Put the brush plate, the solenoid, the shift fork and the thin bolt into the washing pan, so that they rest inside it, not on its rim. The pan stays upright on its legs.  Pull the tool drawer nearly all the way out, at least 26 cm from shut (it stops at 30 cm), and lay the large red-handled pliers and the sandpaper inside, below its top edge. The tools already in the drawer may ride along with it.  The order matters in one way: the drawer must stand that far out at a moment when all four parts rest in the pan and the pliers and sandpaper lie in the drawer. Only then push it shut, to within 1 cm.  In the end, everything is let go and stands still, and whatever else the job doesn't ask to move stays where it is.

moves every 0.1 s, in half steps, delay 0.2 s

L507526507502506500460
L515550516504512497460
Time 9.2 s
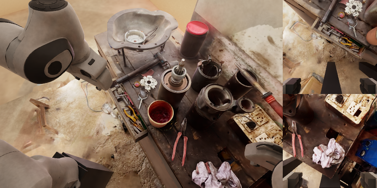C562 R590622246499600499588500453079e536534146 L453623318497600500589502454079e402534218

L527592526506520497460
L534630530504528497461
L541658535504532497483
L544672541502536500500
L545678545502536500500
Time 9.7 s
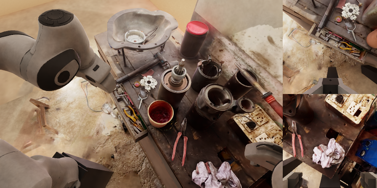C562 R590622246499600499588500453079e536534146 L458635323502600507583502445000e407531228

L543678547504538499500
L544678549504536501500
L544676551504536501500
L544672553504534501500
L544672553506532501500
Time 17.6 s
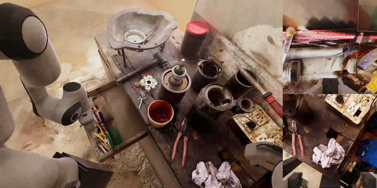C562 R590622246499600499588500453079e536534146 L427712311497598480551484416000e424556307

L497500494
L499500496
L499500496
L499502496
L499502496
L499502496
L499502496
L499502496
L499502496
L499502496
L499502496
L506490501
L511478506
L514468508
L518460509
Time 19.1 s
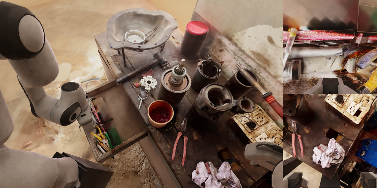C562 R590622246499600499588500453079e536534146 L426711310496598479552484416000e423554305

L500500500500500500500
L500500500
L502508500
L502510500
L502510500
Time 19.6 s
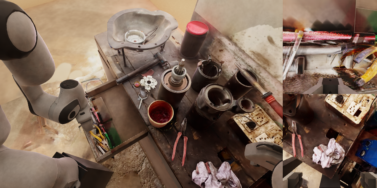C562 R590622246499600499588500453079e536534146 L426708311496598479552484416000e422550302

L509510502
L515510505
L518506509
L523504512
L529478515
L536452520
L563422531504512497540
L589402543509524492540
L619410551514544489537
L636426554518558487516
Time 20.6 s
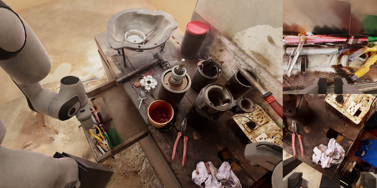C562 R590622246499600499588500453079e536534146 L429701313495597477550483415031e421545295

L644452553518568487500
L647470550518572487500
L654484553516576489500
L659488558517576491500
L663490560517576493500
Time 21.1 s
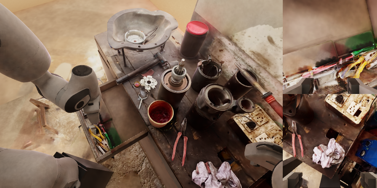C562 R590622246499600499588500453079e536534146 L447688321494599489513490401045e424537283

L667494559515578493500
L667496557513578496500
L669502555511578496500
L670508552512576498500
L673514548510576498500
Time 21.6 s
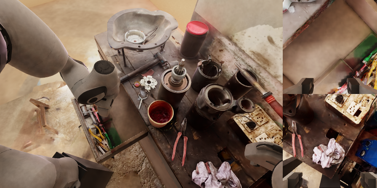C562 R590622246499600499588500453079e536534146 L468682330492600504467501405045e430538282

L666518541508570499500
L659522536506564499500
L639524527504552499500
L626526520502542498500
L603530508499530496500
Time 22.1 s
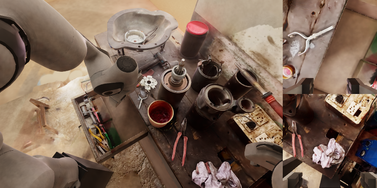C562 R590622246499600499588500453079e536534146 L486679338492599514433505426045e436540284

L587530500499520494500
L574532495497514494500
L572530491497512492500
L570528491497510492500
L572528491499510492500
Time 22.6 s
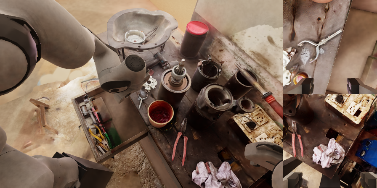C562 R590622246499600499588500453079e536534146 L489679341492598516427505432045e438542286

L564528492497508492500
L548528493497504494500
L526524495
L506518499
L496508501
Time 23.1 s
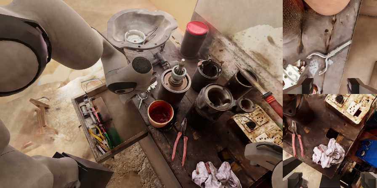C562 R590622246499600499588500453079e536534146 L499681339495599515423506436045e441544288

L492498501
L490492502
L490492502
L492492501
L492492499
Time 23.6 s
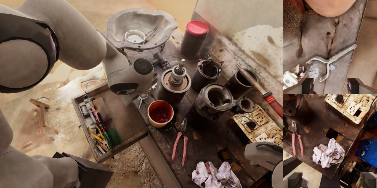C562 R590622246499600499588500453079e536534146 L499683339496599514424506435045e442546290

L494492499
L495492497
L495492497
L495492495
L495494495
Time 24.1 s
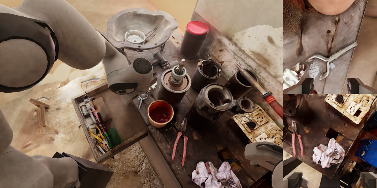C562 R590622246499600499588500453079e536534146 L499683340496599515425506435045e441546290

L495498493
L497500494
L497500496
hold
hold
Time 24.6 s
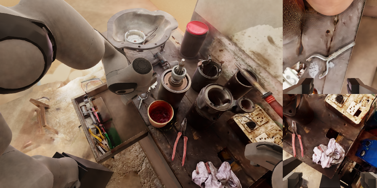C562 R590622246499600499588500453079e536534146 L498682340495599515424506435045e441545289

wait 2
L501524504
L501546506498502498500
L503564506
L507580505
L513580504
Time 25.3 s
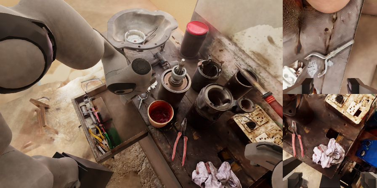C562 R590622246499600499588500453079e536534146 L497684340495599516424507435045e442546290

L518574507
L523560512
L523548514
L523536514
L521528514
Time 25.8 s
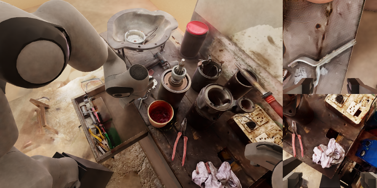C562 R590622246499600499588500453079e536534146 L496693339496599514424506435045e444550294

L519526513
L519524513
L516524509
L511520506
L507512503498500500460
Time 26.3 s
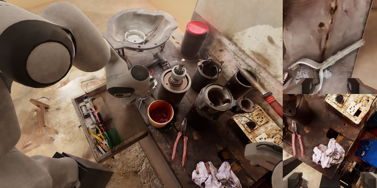C562 R590622246499600499588500453079e536534146 L497695340496599514424506435045e446552296

L502504502500500500460
L500496502500500500470
L500498500500500500492
L498498498
L498498498
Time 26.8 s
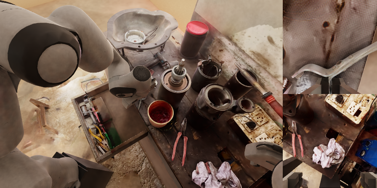C562 R590622246499600499588500453079e536534146 L499697341496599514424506435004e447554297

L498498498
L495482495
L492468491
L489440486
L484414481
L478402478
L471400475
L467422476
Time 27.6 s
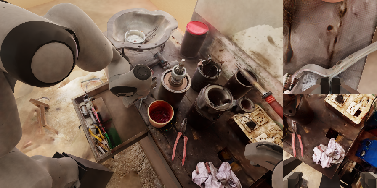C562 R590622246499600499588500453079e536534146 L500691341497599515424508435004e445552295

L469446475
L473468476
L478480478
L480482481
L483482483
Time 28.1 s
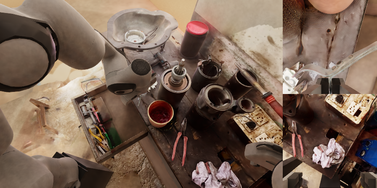C562 R590622246499600499588500453079e536534146 L498684340497599516424508435004e441546290

L485480486
L488482492
L493486495
L498492498
hold
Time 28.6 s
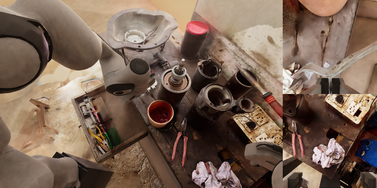C562 R590622246499600499588500453079e536534146 L496682338496599514424506435004e440544289

L502504502
L502506502
L502506502
L502506502
L502506502
L502506502
L502506502
L502506502
L498478502
L494450503
L488414533504496499497
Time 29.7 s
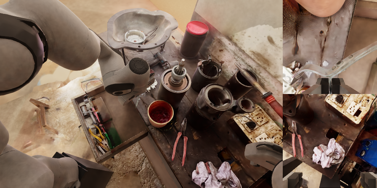C562 R590622246499600499588500453079e536534146 L496681338496599514424506435004e438542286

L479380563508492501497
L473362598513488502497
L473360621514486501497
L478370634514484501497
L485386641512482500497
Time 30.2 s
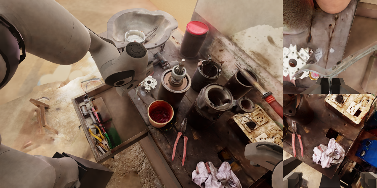C562 R590622246499600499588500453079e536534146 L493664349496599515428508431004e434538282

L488402647510482500497
L490412654508482501497
L491428664508482501497
L495446674508482499497
L497470684508482499497
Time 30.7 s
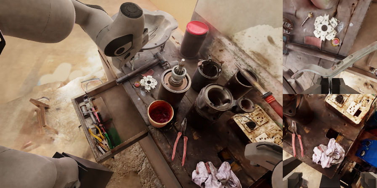C562 R590622246499600499588500453079e536534146 L488643375493597522436513424004e431538282

L498486689508482501497
L497504696509482502497
L497516698511482504497
L498532700516484507497
L499544697518484509497
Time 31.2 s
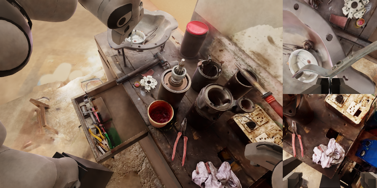C562 R590622246499600499588500453079e536534146 L484638406492597525447517417004e432549297

L501558685520486511497
L503566672521486513497
L504570646519488513497
L506570623518490511497
L508560590516494511497
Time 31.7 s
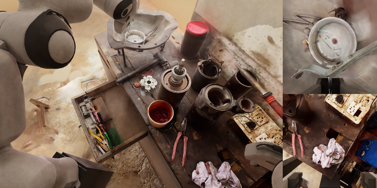C562 R590622246499600499588500453079e536534146 L481649435489595530454522414004e437570314

L508552564514496510497
L508534543512498510497
L508518531510500510497
L506500523510500510497
L508490519510500510497
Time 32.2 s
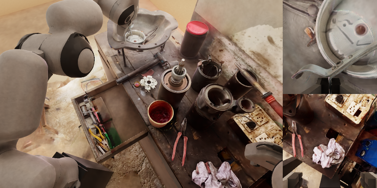C562 R590622246499600499588500453079e536534146 L481662445488594532456524413004e440588321

L507486515510502512516
L506486513508502513516
L506488513508502511514
L506490511508502511500
L508494509508500509500
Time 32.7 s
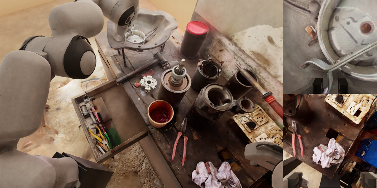C562 R590622246499600499588500453079e536534146 L481662446487593534456525414020e441591321

L505498507505498505500
L503502504
L498502502
L496502503
hold
